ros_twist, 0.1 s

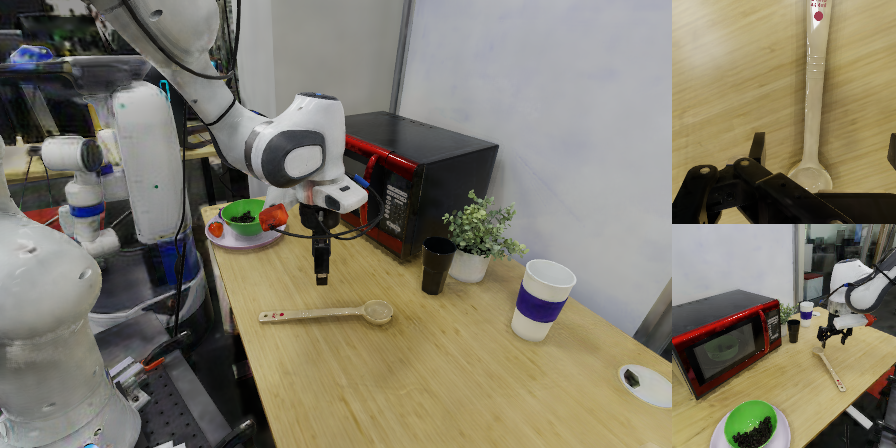R 440 -19 137, -1 -1 -100, 65 76 -1, 88. Camera 56 -472 596, 59 63 -50, 74 -68 1

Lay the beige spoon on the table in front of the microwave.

twist: {linear: {x: 0.000, y: 0.000, z: 0.000}, angular: {x: 0.00, y: 0.00, z: 0.00}}
gripper: {position: 0.088}
